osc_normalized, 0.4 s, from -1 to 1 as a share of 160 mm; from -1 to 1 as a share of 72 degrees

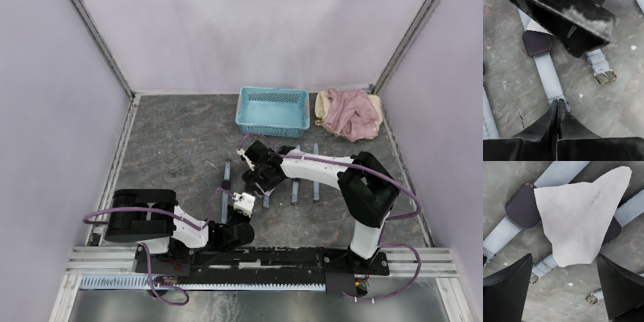R 237 -18 32, 20 20 -96, 69 -72 -1, 73. L 155 48 23, 85 -35 -40, -38 -93 0, 2. Camera -128 25 869, 50 6 -87, 6 -100 -3

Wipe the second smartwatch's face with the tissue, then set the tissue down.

[-0.003, -0.002, -0.062, -0.001, 0.000, -0.001, -0.71, -0.003, 0.000, 0.000, 0.000, 0.000, 0.000, 0.97]
